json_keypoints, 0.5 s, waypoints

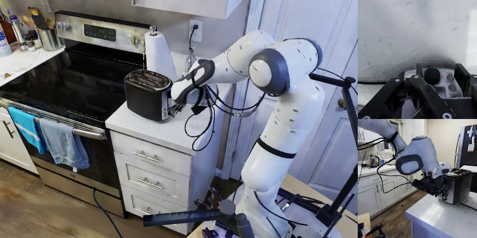R 528 -77 67, 43 5 -90, -17 99 -3, 48. Camera -222 630 863, 56 -54 -63, -69 -73 1
{"arm": {"points": [476.3, -82.8, 175.6, 533.3, -110.6, 68.1, 521.9, -43.2, 66.4]}}

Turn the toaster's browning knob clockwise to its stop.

{"arm": {"points": [512.0, -79.5, 150.7, 568.3, -107.7, 43.0, 556.9, -40.7, 41.0]}}
